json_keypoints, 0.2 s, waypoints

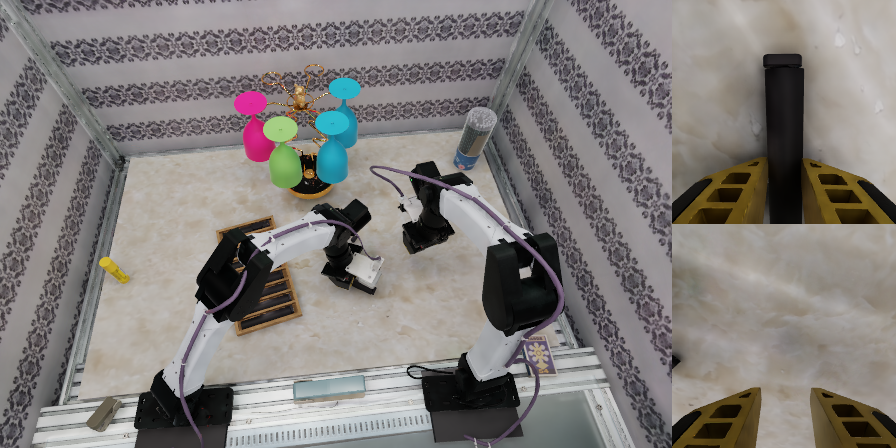R 322 -239 94, 7 2 -100, 34 -94 1, 30. L 279 -66 14, -16 -25 -95, -86 50 2, 19. Camera -127 -14 933, 53 -2 -85, -5 -100 0
{"right": {"points": [313.9, -240.9, 214.1, 313.4, -215.5, 94.3, 330.5, -262.1, 94.6]}, "left": {"points": [298.3, -36.8, 128.6, 261.8, -56.7, 14.4, 295.4, -76.3, 13.7]}}

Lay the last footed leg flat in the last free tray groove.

{"right": {"points": [313.8, -240.7, 214.3, 313.5, -215.7, 94.4, 330.5, -261.8, 94.7]}, "left": {"points": [299.9, -5.4, 162.5, 277.8, -35.8, 48.1, 296.0, -44.1, 48.5]}}
